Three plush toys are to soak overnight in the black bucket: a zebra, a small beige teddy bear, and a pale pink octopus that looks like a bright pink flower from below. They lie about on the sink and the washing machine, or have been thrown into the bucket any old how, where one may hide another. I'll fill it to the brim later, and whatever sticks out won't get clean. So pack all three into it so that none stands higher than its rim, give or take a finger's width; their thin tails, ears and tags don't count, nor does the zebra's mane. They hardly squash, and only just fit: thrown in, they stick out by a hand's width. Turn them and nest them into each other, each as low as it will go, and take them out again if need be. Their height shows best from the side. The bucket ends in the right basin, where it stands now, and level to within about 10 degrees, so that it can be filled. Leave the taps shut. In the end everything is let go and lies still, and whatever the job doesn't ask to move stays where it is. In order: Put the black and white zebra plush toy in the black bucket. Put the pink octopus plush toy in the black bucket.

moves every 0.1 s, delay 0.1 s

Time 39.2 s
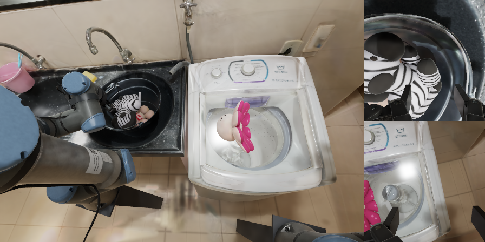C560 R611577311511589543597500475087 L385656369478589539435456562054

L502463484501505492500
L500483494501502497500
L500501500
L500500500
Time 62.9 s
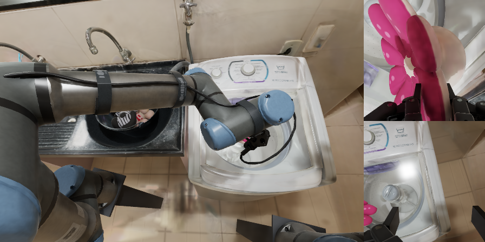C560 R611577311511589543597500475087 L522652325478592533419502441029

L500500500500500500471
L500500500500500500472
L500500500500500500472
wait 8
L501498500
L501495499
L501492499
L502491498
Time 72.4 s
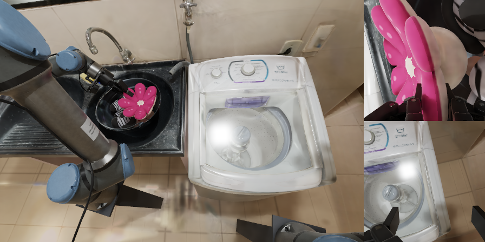C560 R611577311511589543597500475087 L413665383565571473435570529027

L500503500
L500503500
L501504499
L501504499
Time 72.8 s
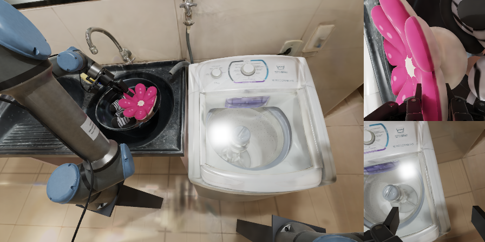C560 R611577311511589543597500475087 L413666383565571473435570529027

L501503499
L500503500499499500490
L501503500
L501503500
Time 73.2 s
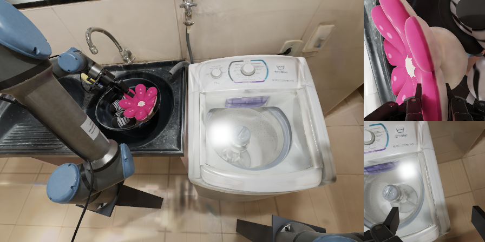C560 R611577311511589543597500475087 L413667383565571473435570528027

L501503500
L500503500
L500503500
L501503500
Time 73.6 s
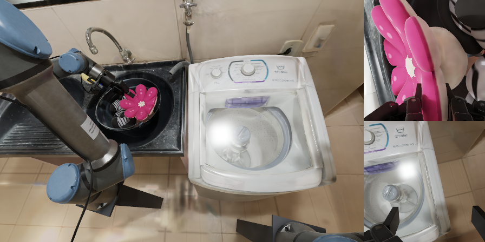C560 R611577311511589543597500475087 L414668383565571473435570528027

L501503500
L501503500
L500503499
L500504499
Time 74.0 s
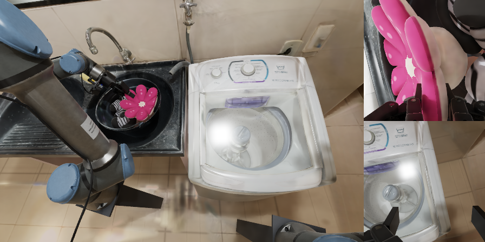C560 R611577311511589543597500475087 L414669383565571473435570528027

L500504499499500500490
L500503499
L500503499
L500503500
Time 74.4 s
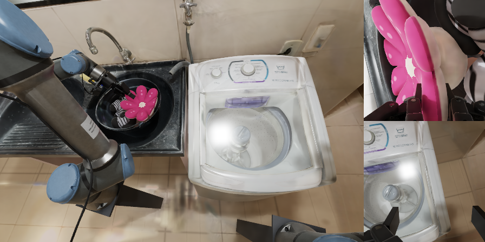C560 R611577311511589543597500475087 L414670383565571472435571527027

L500503500
L500503499
L500503499
L500504499
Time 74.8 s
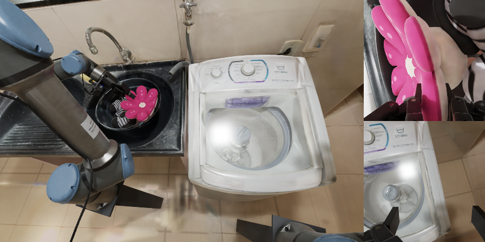C560 R611577311511589543597500475087 L413671383565571472434570527027

L500503499
L500503499
L499503499
L499504499499500500490
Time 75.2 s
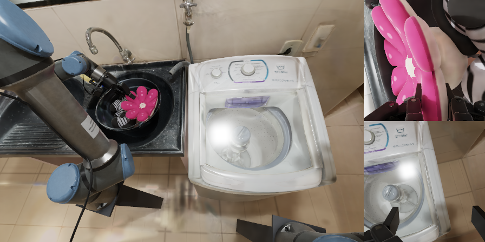C560 R611577311511589543597500475087 L413672383565571472434570527027

L499504499
L499503499
L500502500
L499503500
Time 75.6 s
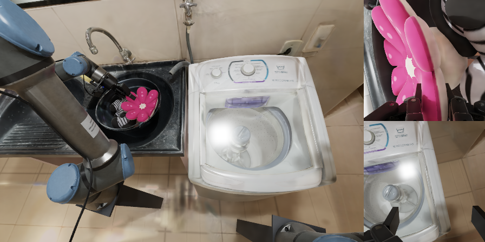C560 R611577311511589543597500475087 L413673383565571472435571527027

L499503499
L499503499
L499503499
L500503499500501499490
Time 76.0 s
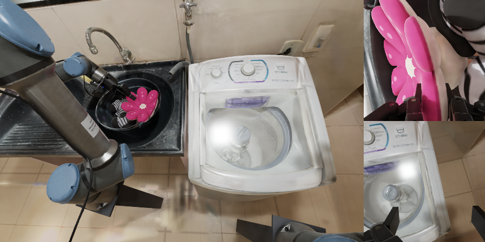C560 R611577311511589543597500475087 L413674383565571472435571527027

L500503499
L500503499
L499503499
L499503499
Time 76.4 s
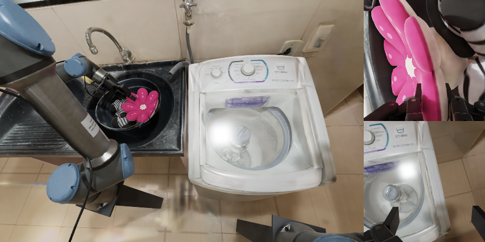C560 R611577311511589543597500475087 L413675383565570471435571528027

L499503499
L500503499
L500504499
L500503498501500500490
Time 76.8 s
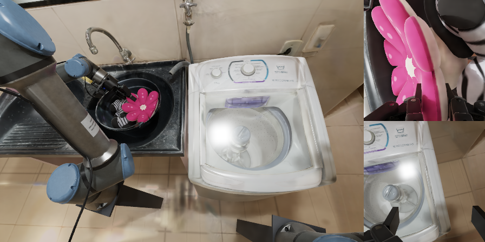C560 R611577311511589543597500475087 L413676383565570471435571528027

L500502498
hold
hold
hold
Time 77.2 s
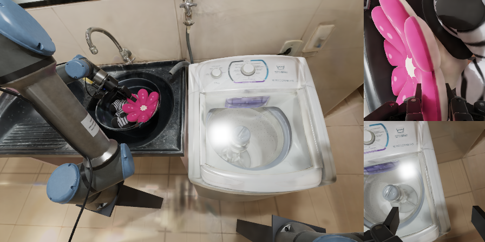C560 R611577311511589543597500475087 L413677382565571472435571528027

L499500500500500500521
L500500500500500500521
L500500500500500500521
L500500500500500500512
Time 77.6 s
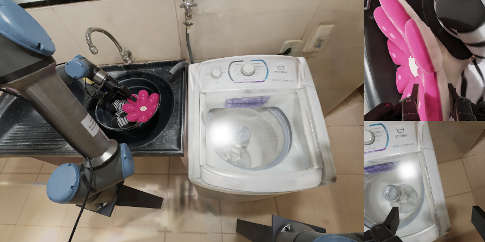C560 R611577311511589543597500475087 L413677382565570472435571528041

hold
hold
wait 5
L491494504
L483488508
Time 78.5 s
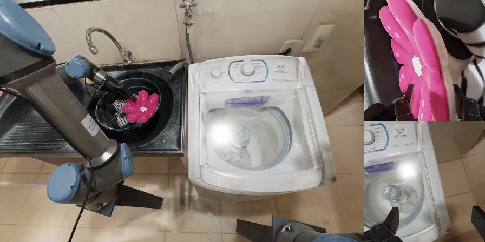C560 R611577311511589543597500475087 L413676382565570472435571528048

L476482511
L476480511501500501500
L478466511504501506500
L481453510508501510500
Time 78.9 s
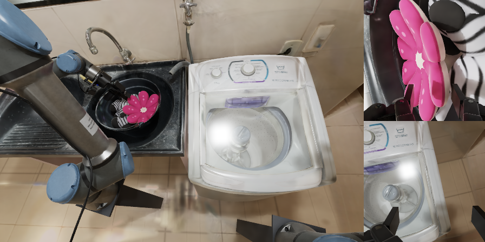C560 R611577311511589543597500475087 L405670386564571472435570529048

L485441509511501513500
L487439508512500514500
L492460505508500509500
L497483502504500504500
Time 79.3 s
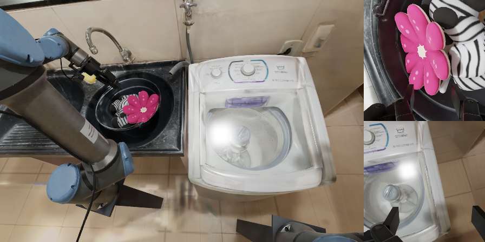C560 R611577311511589543597500475087 L400650389552583481425555537048

hold
hold
hold
hold
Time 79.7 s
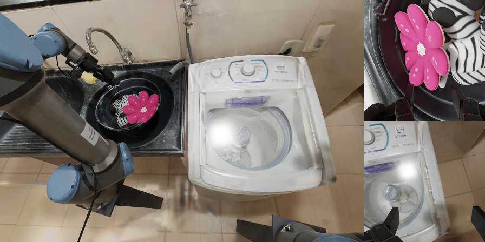C560 R611577311511589543597500475087 L399648389551584483425553538048

hold
hold
hold
hold
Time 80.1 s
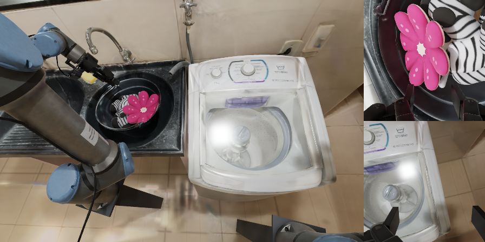C560 R611577311511589543597500475087 L399648389551584483425553538048

hold
hold
hold
hold
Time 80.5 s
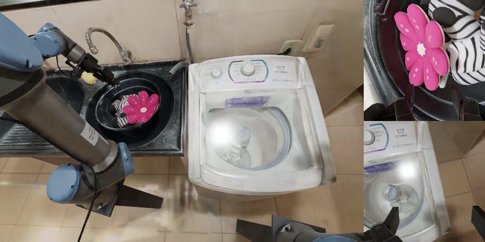C560 R611577311511589543597500475087 L399648389551584483425553538048

hold
hold
hold
hold
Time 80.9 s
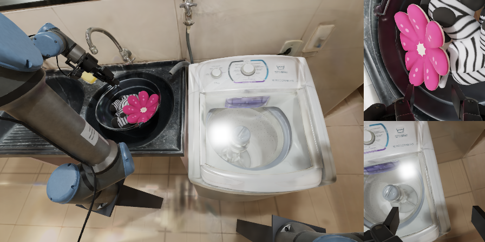C560 R611577311511589543597500475087 L399648389551584483425553538048

done
